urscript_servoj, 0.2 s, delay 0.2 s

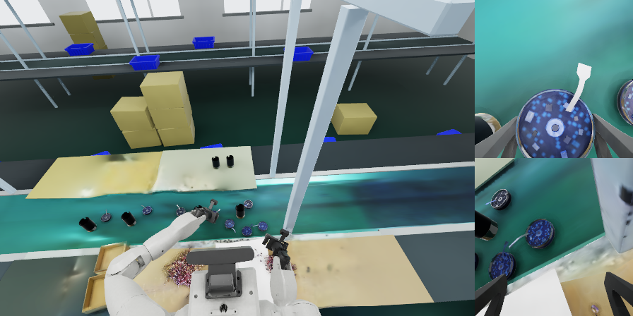R joints 25 2 -6 130 -43 -47 -29, 443 -244 103, 78 1 -62, -32 -86 -41, 89. L joints 48 44 -71 -91 76 46 -20, 647 123 49, 45 -27 -85, -52 -85 -1, 65. Camera -47 -53 1291, 70 -1 -71, -4 -100 -4
servoj([0.4362, 0.0419, -0.0977, 2.2626, -0.7442, -0.8226, -0.4991]) # right
rq_move(3) # right
servoj([0.8345, 0.7650, -1.2461, -1.5960, 1.3276, 0.7954, -0.3437]) # left
rq_move(72) # left

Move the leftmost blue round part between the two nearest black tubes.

servoj([0.9476, 0.6603, -1.3429, -1.4367, 1.3376, 0.7712, -0.2724]) # left
rq_move(91) # left
